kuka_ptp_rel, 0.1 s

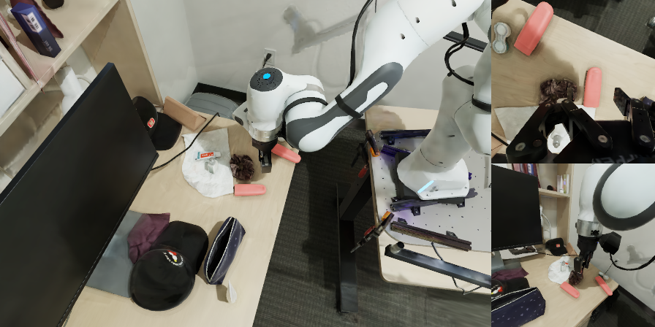R joints 10 9 -1 -130 -1 138 -1, 521 77 148, -2 -2 -100, -19 98 -2, 60. Camera 515 592 978, 6 -52 -85, -99 -11 0

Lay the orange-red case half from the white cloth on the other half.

PTP_REL {A1 0.31, A2 1.69, A3 0.11, A4 0.90, A5 -0.13, A6 0.93, A7 0.72}
GRIP(59.8)
